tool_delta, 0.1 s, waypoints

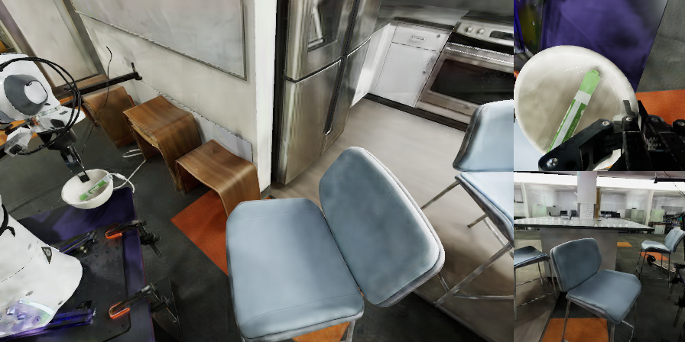R -538 541 525, 11 97 -19, -61 22 76, 7. Camera 849, -1 71 71, 100 2 0

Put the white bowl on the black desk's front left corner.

R517506522499501502494
